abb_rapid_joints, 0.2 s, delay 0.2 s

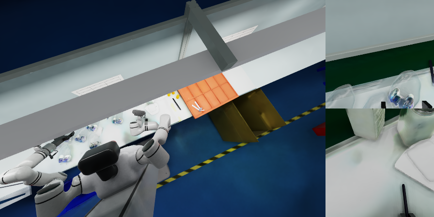R joints 28 104 -143 -109 -165 -97 281, 273 -197 11, 31 -18 -93, -50 -87 0, 9. L joints -13 -97 47 127 124 119 -176, 331 334 232, 56 -13 -82, -23 -97 -1, 64. Camera 49 -291 1020, 23 -10 -97, -39 -92 0
T_ROB_R: MoveAbsJ [27.7,104.4,-142.8,-108.6,-165.0,-96.6,280.9], vmax, fine, tool0;
T_ROB_R: g_MoveTo 9.4;
T_ROB_L: MoveAbsJ [-13.0,-96.7,47.2,127.4,123.8,118.6,-175.9], vmax, fine, tool0;
T_ROB_L: g_MoveTo 64.2;

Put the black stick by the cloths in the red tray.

T_ROB_R: MoveAbsJ [29.1,103.8,-144.3,-107.8,-164.0,-96.2,282.6], vmax, fine, tool0;
T_ROB_R: g_MoveTo 0.0;
